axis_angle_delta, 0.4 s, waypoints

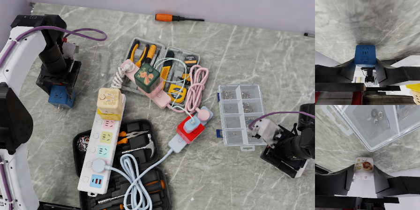R 280 -368 42, 2 2 -100, 90 -43 0, 58. L 387 346 46, -20 3 -98, 2 -100 -3, 60. Camera 157 -3 787, 30 5 -95, 15 -99 0

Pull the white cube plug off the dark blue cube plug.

right position: -0.9 -0.2 -0.1; rotation: 0.02 1.00 0.04 2.0; gripper: 4.4
left position: 0.0 0.0 0.0; rotation: 0.14 0.99 -0.05 0.1; gripper: 4.4
